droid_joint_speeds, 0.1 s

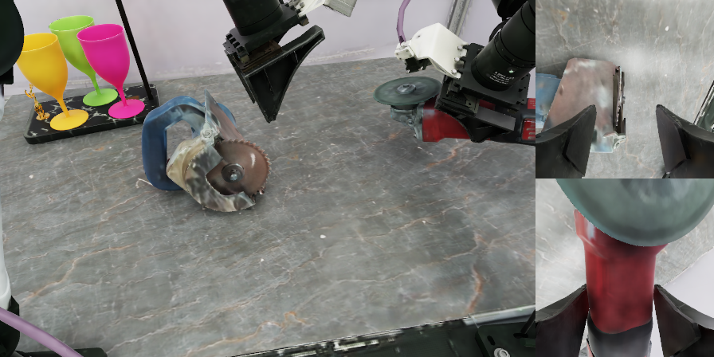R joints 4 74 52 -40 0 -60, 301 -307 127, 46 6 -88, 81 -43 40, 62. L joints -42 116 116 -77 17 31, 286 10 189, -3 -38 -93, -96 -23 13, 63. Camera -144 24 441, 73 -2 -68, -6 -100 -4

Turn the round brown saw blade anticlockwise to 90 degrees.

[-0.20, 0.27, 0.35, -0.32, -0.21, -0.61, 0.76, 0.01, 0.01, 0.03, -0.01, 0.00, 0.00, 0.29]
